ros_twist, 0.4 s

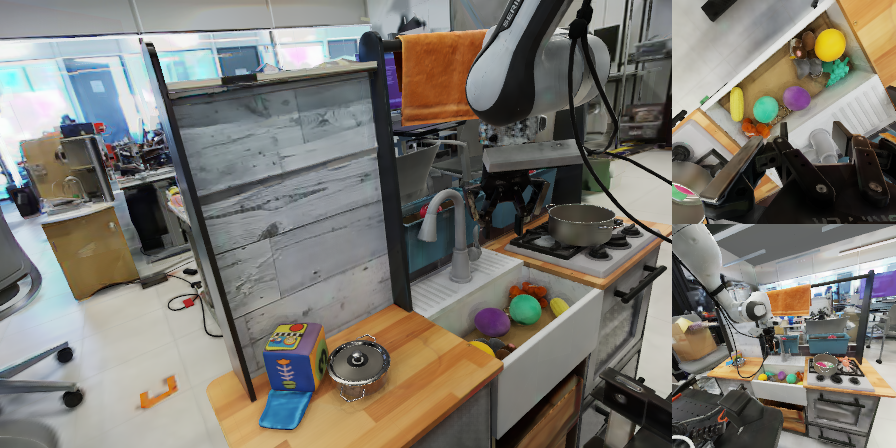R 651 -102 259, 5 -2 -100, 54 84 1, 55. Camera 245 434 538, 85 -41 -33, -48 -86 -14

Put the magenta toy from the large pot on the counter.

twist: {linear: {x: 0.008, y: -0.299, z: 0.011}, angular: {x: 0.00, y: -0.06, z: -0.54}}
gripper: {position: 0.055}
